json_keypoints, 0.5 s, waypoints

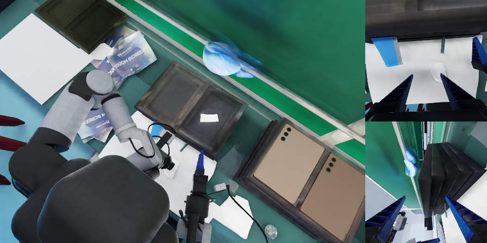R 326 -71 133, 90 43 0, 0 0 -100, 103. L 237 60 92, 30 0 -95, 0 -100 0, 77. Camera 165 -98 1068, 24 17 -96, 59 -81 0
{"right": {"points": [217.8, -123.3, 132.8, 326.2, -71.4, 194.2, 325.6, -71.0, 70.8]}, "left": {"points": [200.0, 60.0, 206.1, 236.6, 12.0, 91.6, 236.5, 108.9, 92.0]}}

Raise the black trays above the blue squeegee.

{"right": {"points": [217.7, -123.3, 132.9, 326.1, -71.4, 194.3, 325.5, -70.9, 70.9]}, "left": {"points": [233.7, 121.3, 229.9, 283.4, 79.3, 117.8, 268.9, 176.3, 117.9]}}
